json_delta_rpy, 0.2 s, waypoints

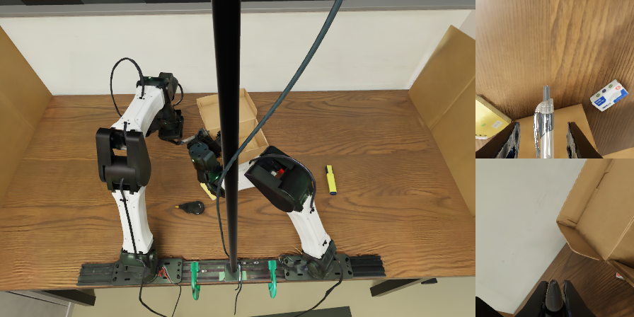R 417 96 157, 99 12 -12, -4 -50 -86, 10. L 407 182 137, 6 -10 -99, 100 0 7, 32. Camera -190 -2 907, 55 -2 -83, -2 -100 1

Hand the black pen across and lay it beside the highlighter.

{"right": {"position": {"x": -3.5, "y": -9.5, "z": 4.0}, "rotation": {"roll": -0.2, "pitch": 1.3, "yaw": 0.8}, "grip": 0.05}, "left": {"position": {"x": 3.6, "y": 5.9, "z": 29.8}, "rotation": {"roll": 2.0, "pitch": -3.0, "yaw": -2.3}, "grip": 0.80}}
